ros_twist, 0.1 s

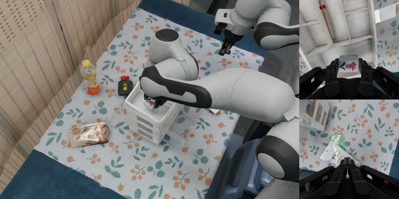R 324 -262 276, 16 3 -99, 16 -99 0, 2. L 500 42 254, 8 15 -99, -93 37 -2, 41. Camera 264 610 1327, 20 -46 -87, -92 -39 0

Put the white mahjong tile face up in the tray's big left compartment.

right_twist: {linear: {x: 0.000, y: 0.000, z: 0.000}, angular: {x: 0.00, y: 0.00, z: 0.00}}
right_gripper: {position: 0.000}
left_twist: {linear: {x: 0.004, y: -0.002, z: -0.058}, angular: {x: -0.03, y: 0.02, z: -0.01}}
left_gripper: {position: 0.001}
